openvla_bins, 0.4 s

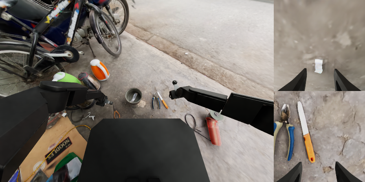R 311 42 664, -3 25 97, 98 -17 8, 49. L -332 122 770, -15 44 88, -26 84 -47, 41. Base. Camera 752, -1 -49 -87

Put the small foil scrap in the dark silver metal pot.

128 128 128 128 128 128 128 128 129 134 128 129 127 112 128 128 128
